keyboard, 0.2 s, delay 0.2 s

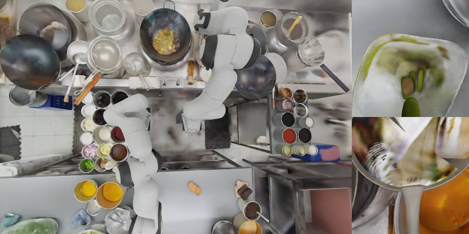R 300 813 701, 0 100 5, 100 0 -2, 11. L -167 906 -659, -1 100 1, -93 -1 37, 6. Camera 1053, 8 99 7, 100 -8 0

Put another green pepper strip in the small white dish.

R> x11 L> a1 f23 s2
